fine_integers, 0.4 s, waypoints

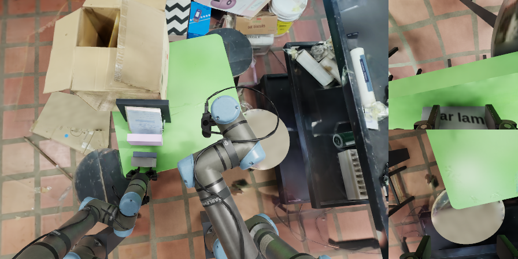R 442 -356 378, -3 -25 -97, 99 -13 1, 75. L 358 30 59, 45 -6 -89, 12 99 -1, 54. Camera 286 -150 1270, 20 -7 -98, -10 -99 5
44209,-35637,37762,22240,19439,-2848,7523,35812,2964,5899,1589,26652,-474,5415

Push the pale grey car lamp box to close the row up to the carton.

44208,-35651,37770,22242,19411,-2835,7505,44874,1870,5839,1604,26651,-471,5443
